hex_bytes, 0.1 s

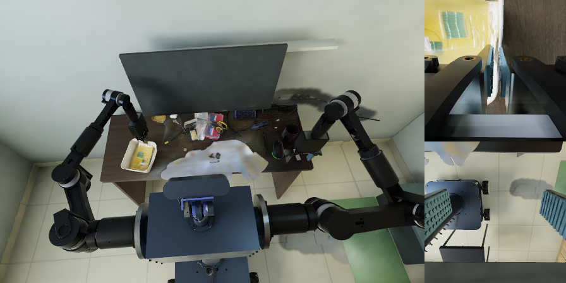R 359 947 450, -4 100 -1, 100 4 5, 84. L -397 1142 668, 0 100 -1, 21 0 98, 5. Camera 1247, -2 87 50, 100 2 0

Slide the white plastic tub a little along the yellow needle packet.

800800800800800800000800800800800800800FFF
